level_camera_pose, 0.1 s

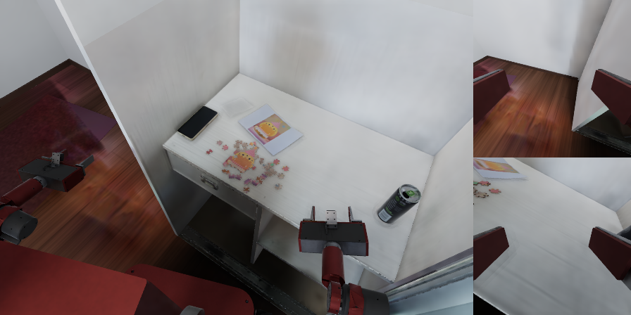R 272 740 336, 28 46 84, 94 -29 -15, 92. L -536 757 544, 23 40 89, 97 -1 -25, 92. Camera 802, 0 81 58, 100 0 0
R568685334528546584594471485092 L366689386523540589597499475092

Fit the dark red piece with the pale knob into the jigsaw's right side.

R566683342527553581595474484092
